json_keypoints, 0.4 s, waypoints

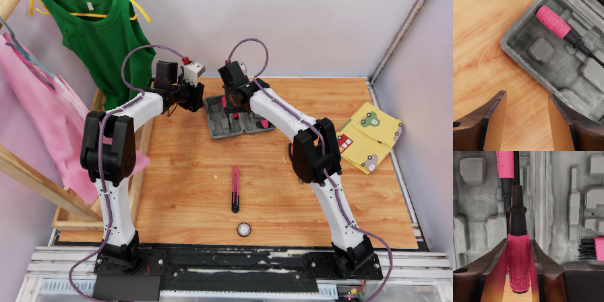R 509 9 94, 64 13 -76, 17 -98 -3, 21. L 536 144 103, 64 -49 -59, -60 -80 2, 41. Camera -118 11 854, 51 3 -86, 2 -100 -2
{"right": {"points": [432.3, -7.2, 184.5, 505.8, 28.9, 94.4, 512.8, -11.7, 93.3]}, "left": {"points": [459.4, 202.8, 174.6, 517.5, 119.3, 104.0, 554.2, 168.0, 103.0]}}

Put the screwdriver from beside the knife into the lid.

{"right": {"points": [435.0, -5.8, 136.9, 506.8, 16.3, 42.8, 510.1, -3.5, 42.7]}, "left": {"points": [459.0, 202.0, 174.5, 517.3, 118.7, 103.7, 554.0, 167.9, 102.7]}}
